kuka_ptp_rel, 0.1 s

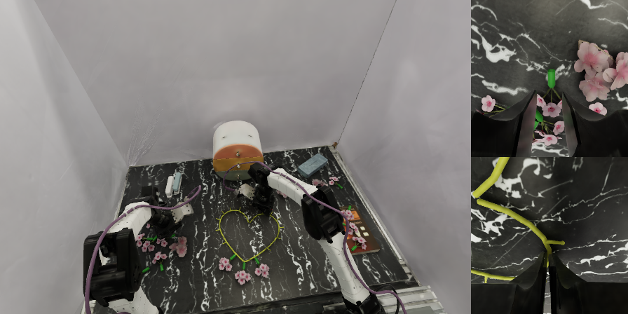R joints 27 140 119 -66 -10 -41, 403 -93 16, -5 16 -99, 93 -35 -10, 5. L joints 6 101 66 -45 20 72, 340 309 50, 20 -33 -92, -93 -37 -7, 28. Camera -93 58 892, 69 -4 -72, -8 -100 -3

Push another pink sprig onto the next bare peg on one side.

R: GRIP(0.0)
L: PTP_REL {A1 0.02, A2 1.18, A3 0.27, A4 0.33, A5 0.00, A6 -0.36}
L: GRIP(28.7)
